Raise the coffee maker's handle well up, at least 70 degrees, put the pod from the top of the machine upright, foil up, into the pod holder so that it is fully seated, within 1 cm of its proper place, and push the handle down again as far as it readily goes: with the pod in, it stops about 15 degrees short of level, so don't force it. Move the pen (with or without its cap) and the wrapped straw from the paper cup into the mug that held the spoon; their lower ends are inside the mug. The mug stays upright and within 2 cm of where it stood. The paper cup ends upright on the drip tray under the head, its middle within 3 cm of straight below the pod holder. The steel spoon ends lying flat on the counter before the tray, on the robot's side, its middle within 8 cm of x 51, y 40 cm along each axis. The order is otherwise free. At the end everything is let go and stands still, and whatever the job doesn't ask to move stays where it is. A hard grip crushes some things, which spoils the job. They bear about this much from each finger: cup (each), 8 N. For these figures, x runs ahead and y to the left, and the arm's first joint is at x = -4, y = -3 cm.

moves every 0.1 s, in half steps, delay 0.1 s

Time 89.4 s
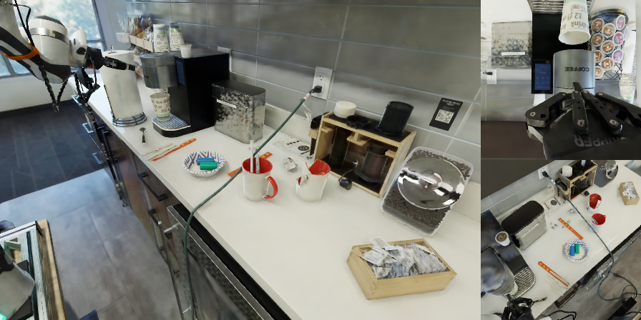C532 R395552508572535561435501576000e368486360

R497498518
R499500511
hold
hold
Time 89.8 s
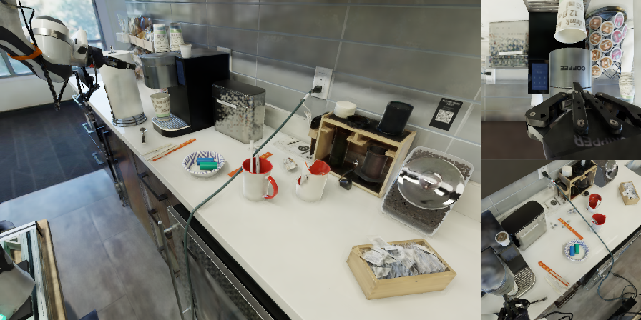C532 R394552511572534560436500577000e368487362

R501498496
R501498496
R500498494
R500498494
R500498494
R500498494
R500498494
R500498494
R513496507
R526496517
R532496521
R534496527
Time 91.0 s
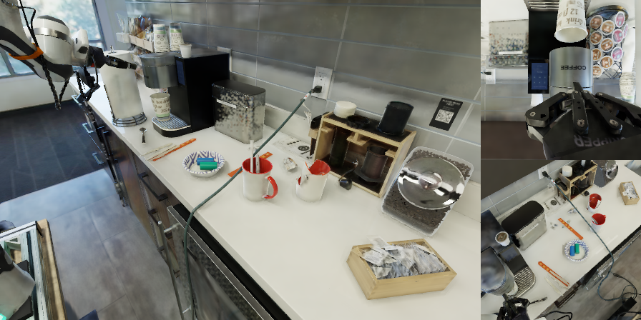C532 R396551511572534560436501577000e369487363

R529500531
R524506536
R517508534
R511510530
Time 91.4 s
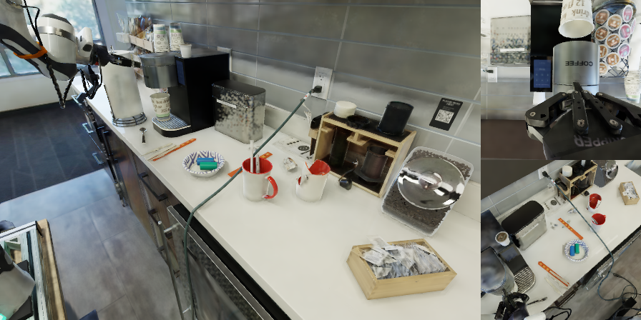C532 R400550512574534559437501578000e369488363

R506502527501494504500
R506492525499494504500
R506484525498494507500
R505480523498496507500
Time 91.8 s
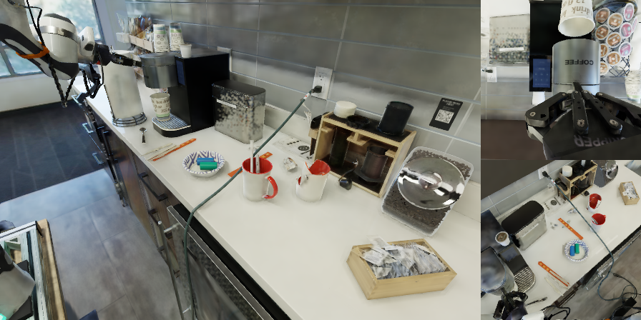C532 R400549513573534559437501578000e370488364

R505478522497496509500
R507470523497494509500
R510462524497494509500
R514456525499494509500
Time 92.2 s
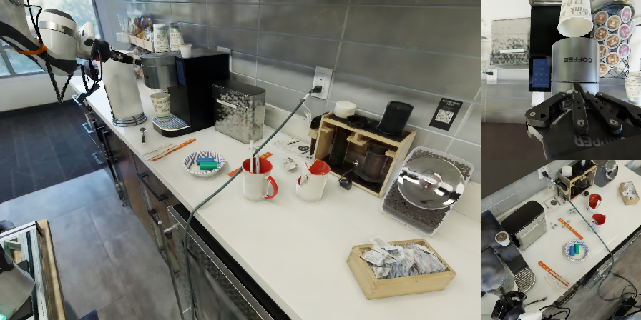C532 R400548514572539557437502578000e370488364

R519450528498494507500
R524446528498496507500
R529442531498496507500
R531440532500496506500
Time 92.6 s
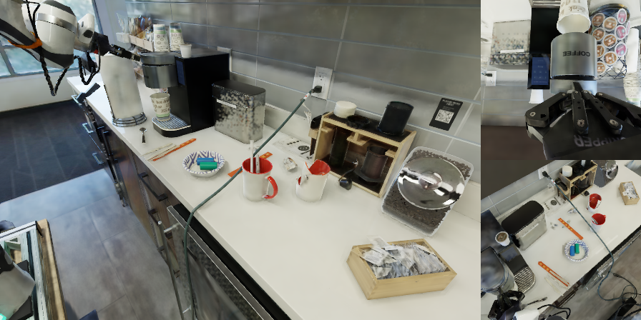C532 R399544514570544556437502578000e370487363

R531452532501496504500
R530466528
R512482513506496500500
R495490497508496498500
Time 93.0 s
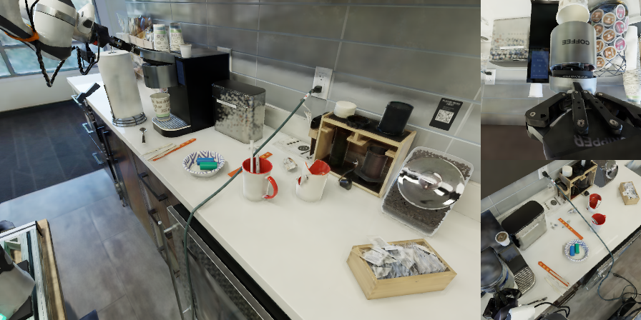C532 R400538515569546556437502577000e370487362

R492514496509496495500
R491538492511496495500
R496546495509498495500
R499546498509498495500
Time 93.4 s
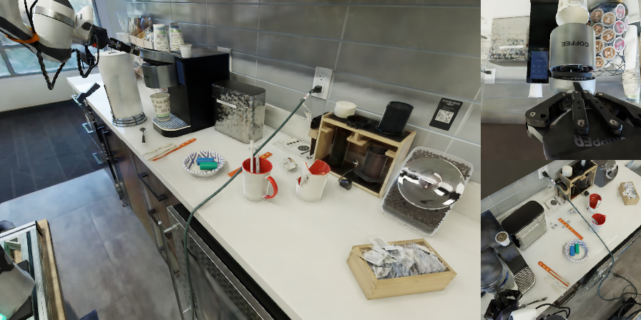C532 R399540514570544557436502577000e370487362

R504528507508498498500
R509516514508498498500
R515510521506498500500
R518508524506498500500
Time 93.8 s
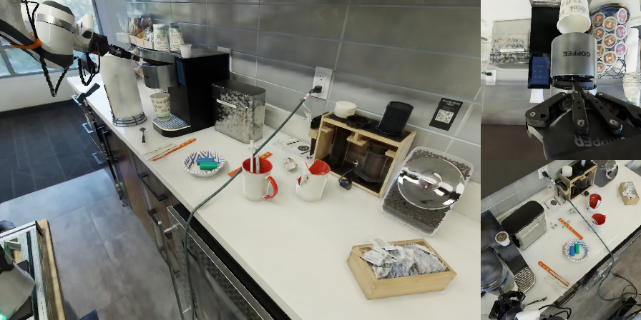C532 R399545513571542557436502577000e370487362

R521508527506498500500
R523506533506496500500
R518504532506496500500
R514504531506496500500
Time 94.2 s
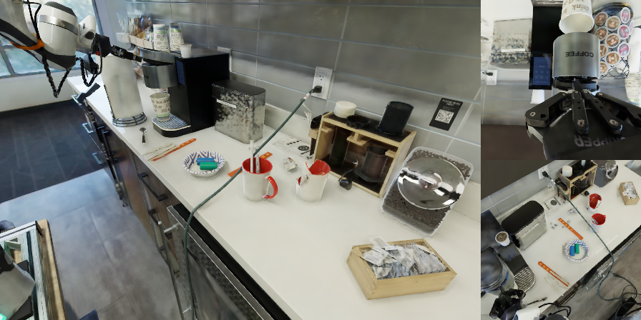C532 R401545514571542556437502578000e370487363

R510494531505496503500
R510484531504496505500
R512474532500496508500
R515466535499494509500
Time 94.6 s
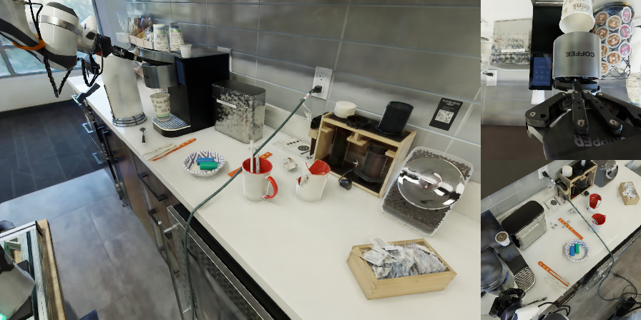C532 R402545514571543556437502578000e370488363

R521452540495494512500
R528438544494494514500
R536428549495492518500
R542422554496490520500
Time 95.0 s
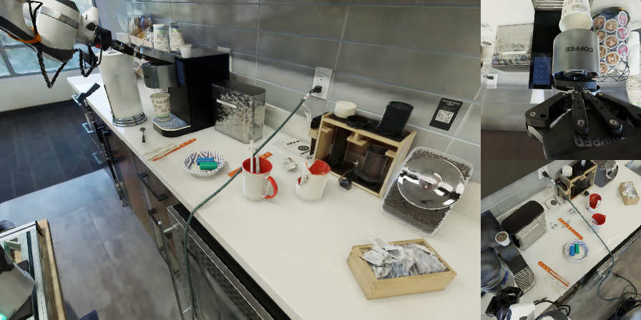C532 R402541515568550553437502578000e371488363

R550428560496488520500
R555434562496488520500
R558444566496488520500
R561452569498488521500
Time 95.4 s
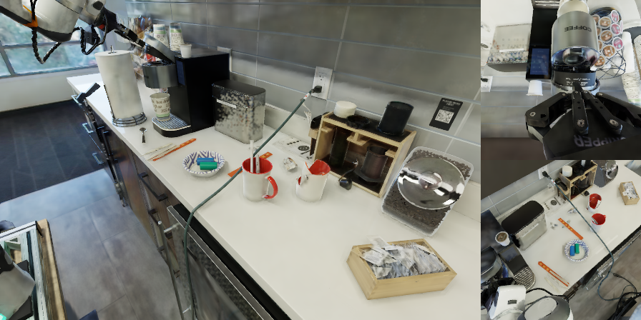C532 R406530518560560553434500575000e373488364

R564458572498490520500
R566464571498490520500
R567472573499492517500
R569478573500494515500
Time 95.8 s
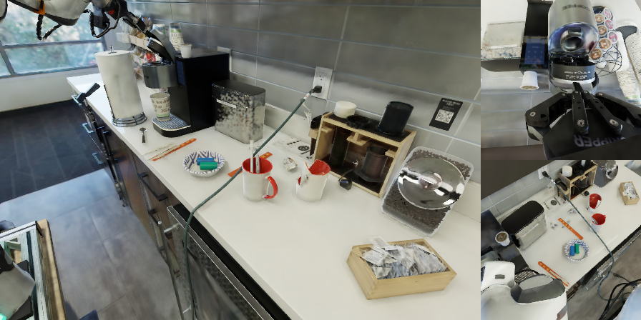C532 R412523524551567554430495572000e377492369

R562486564503496510500
R555490556502496508500
R545492544504498507500
R539490538504498505500
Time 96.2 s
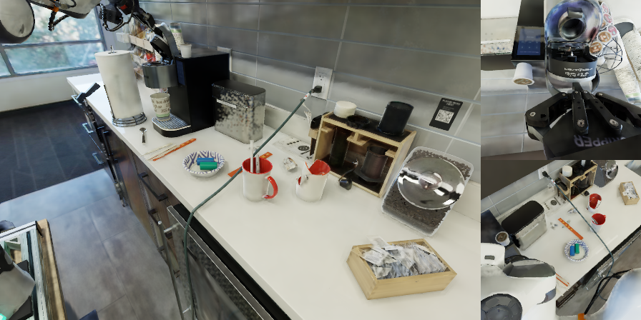C532 R418522530546570555428493569000e381497375

R532490528
R526492521
R522492518
R519492515
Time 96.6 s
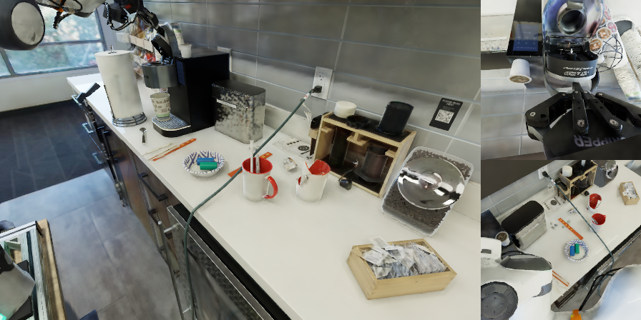C532 R420521532545570556428491569000e382500378

R511478503
R504464492
R499454477505504496500
R501448464508506491500
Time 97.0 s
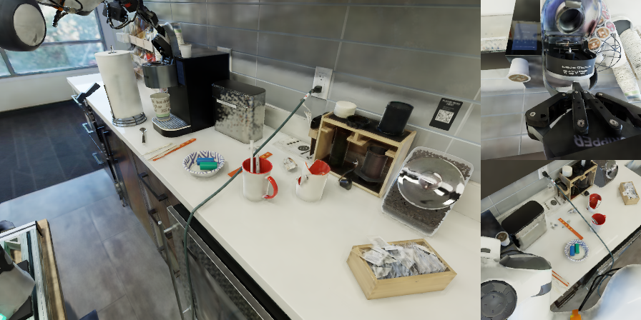C532 R419520532544570556428490568000e382500378

R513454448514510479500
R522472437518514469500
R531490425523516459500
R536502415526516456500
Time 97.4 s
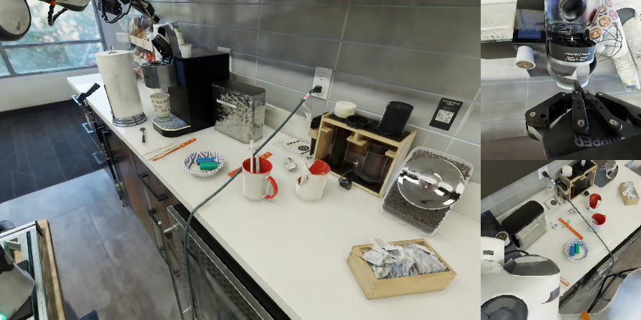C532 R420511529552562559429493570000e380495372

R544518407530510455540
R549530401531502457540
R552552404527490466540
R550570413524480476540
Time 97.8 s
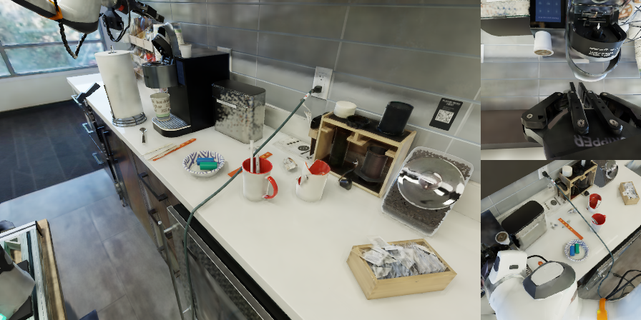C532 R427510520567538564431499573017e377488362

R547574422518476484540
R529560439510482493534
R518554450508482498526
R507544462508482498517
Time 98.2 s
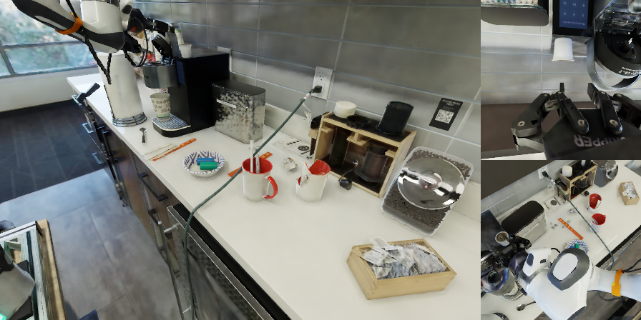C532 R436518512565524572425501567052e377485355

R506542467506482500508
R511544469504484501500
R512540471503486501500
R508536472503488501500
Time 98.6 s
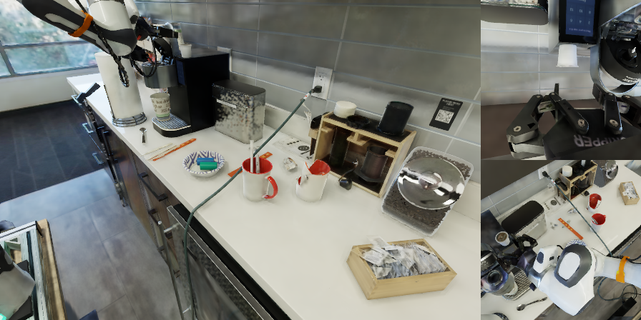C532 R438522510560519577421501561065e377485354

R505536475501488504500
R505536475501488504500
R507536475499490504500
R507536475499490504500
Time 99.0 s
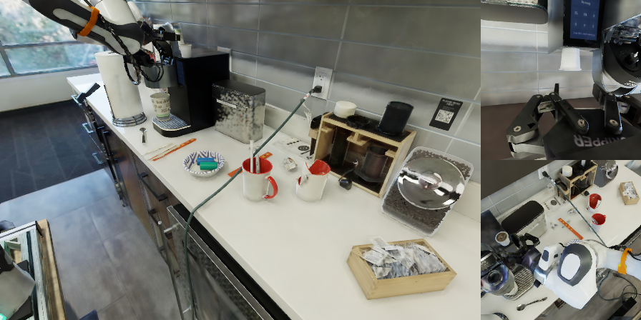C532 R439524509557516580419501558065e378485354

R504532478497492505500
R498530482497494505500
R497526482495496506500
R495526483495496506500
